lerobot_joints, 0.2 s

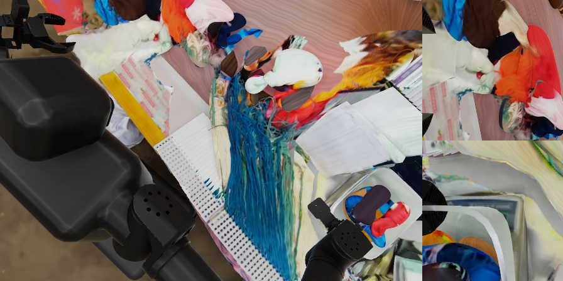R joints -49 -97 81 -96 4 19 40, 328 -681 131, 22 -33 -92, 95 -17 28, 3. L joints 38 10 58 -140 6 42 -69, 260 444 231, 75 -29 -60, -38 -93 -2, 94. Camera 98 -312 1116, 19 16 -97, 64 -76 0
{"right_j1.pos": -49.0, "right_j2.pos": -97.1, "right_j3.pos": 81.4, "right_j4.pos": -95.6, "right_j5.pos": 3.7, "right_j6.pos": 19.4, "right_j7.pos": 39.9, "right_grip.pos": 4, "left_j1.pos": 38.1, "left_j2.pos": 10.4, "left_j3.pos": 58.2, "left_j4.pos": -140.2, "left_j5.pos": 6.0, "left_j6.pos": 41.7, "left_j7.pos": -68.9, "left_grip.pos": 100}

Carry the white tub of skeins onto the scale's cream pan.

{"right_j1.pos": -48.7, "right_j2.pos": -96.6, "right_j3.pos": 81.8, "right_j4.pos": -95.0, "right_j5.pos": 3.7, "right_j6.pos": 19.3, "right_j7.pos": 39.6, "right_grip.pos": 0, "left_j1.pos": 38.1, "left_j2.pos": 10.4, "left_j3.pos": 58.2, "left_j4.pos": -140.2, "left_j5.pos": 6.0, "left_j6.pos": 41.7, "left_j7.pos": -68.9, "left_grip.pos": 100}
